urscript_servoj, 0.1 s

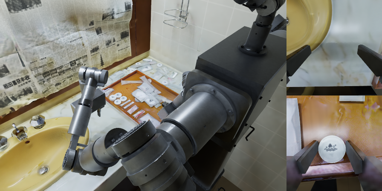R joints 117 -97 -137 -102 -6 109 50, 324 -79 19, 44 -4 -90, -9 -100 0, 42. L joints -125 -83 137 -101 -28 114 -55, 512 266 113, 12 -1 -99, 1 -100 1, 77. Camera -133 549 864, 53 -52 -67, -71 -71 0
servoj([2.0354, -1.6862, -2.3834, -1.7765, -0.1027, 1.9012, 0.8718]) # right
rq_move(120) # right
servoj([-2.1780, -1.4460, 2.3993, -1.7715, -0.4814, 1.9856, -0.9562]) # left
rq_move(9) # left

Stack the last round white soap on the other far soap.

servoj([2.0428, -1.6895, -2.3780, -1.7790, -0.1002, 1.9097, 0.8670]) # right
rq_move(150) # right
rq_move(12) # left
